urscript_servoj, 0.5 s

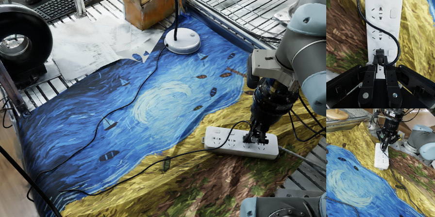R joints -38 -124 132 -99 -90 -79, 264 -71 65, 1 0 -100, 67 -75 1, 14. Camera 127 395 726, 45 -41 -80, -65 -76 2
servoj([-0.6642, -2.1568, 2.3078, -1.7244, -1.5647, -1.3727])
rq_move(212)

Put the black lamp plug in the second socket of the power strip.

servoj([-0.6612, -2.1489, 2.3218, -1.7450, -1.5652, -1.3695])
rq_move(255)
